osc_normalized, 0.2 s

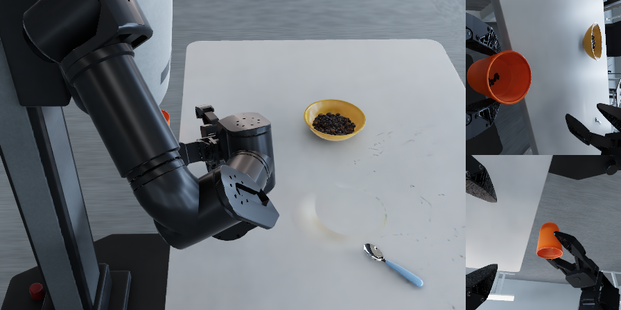R 141 110 84, -28 79 -55, -18 52 84, 92. L 26 216 15, 80 -26 -54, -32 -95 0, 61. Camera 198 -942 943, 1 76 -66, 100 -1 0

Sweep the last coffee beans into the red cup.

[0.048, -0.128, 0.010, 0.000, 0.000, 0.000, -1.00, 0.024, 0.002, 0.159, 0.000, 0.000, 0.000, 0.54]
